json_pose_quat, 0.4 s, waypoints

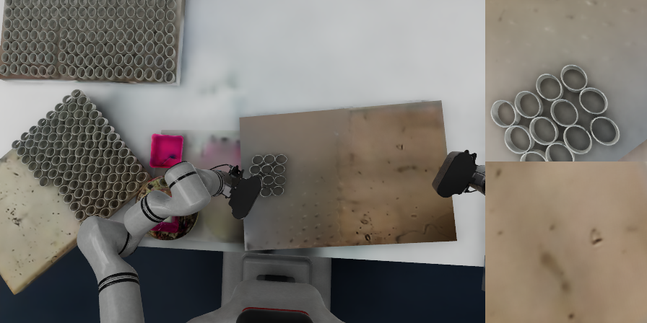R 367 -445 101, 27 -3 -96, 88 -39 26, 0. L 307 113 99, 2 -17 -99, -85 52 -11, 0. Camera 317 4 994, 5 11 -99, 2 -99 -11
{"right": {"position": [0.367, -0.445, 0.101], "rotation": [0.089, 0.827, 0.546, 0.104], "gripper": 0.000}, "left": {"position": [0.307, 0.113, 0.099], "rotation": [0.032, 0.485, -0.871, 0.079], "gripper": 0.000}}

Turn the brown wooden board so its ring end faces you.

{"right": {"position": [0.272, -0.420, 0.094], "rotation": [0.047, 0.925, 0.371, 0.062]}, "left": {"position": [0.400, 0.105, 0.097], "rotation": [-0.047, 0.298, -0.945, 0.122]}}
